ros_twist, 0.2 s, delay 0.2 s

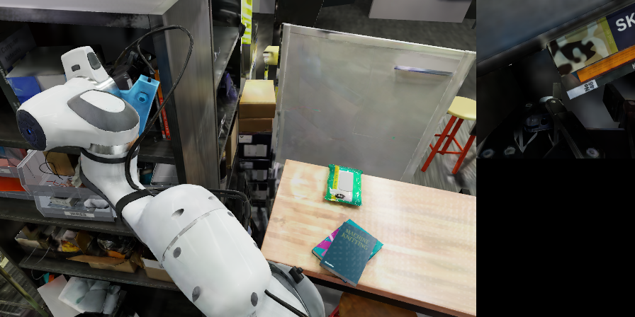R 590 172 728, 90 -42 -12, 8 43 -90, 50. Camera -140 39 1052, 75 -9 -66, -12 -99 0

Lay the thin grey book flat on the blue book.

twist: {linear: {x: 0.004, y: -0.001, z: 0.000}, angular: {x: 0.00, y: 0.00, z: 0.00}}
gripper: {position: 0.050}
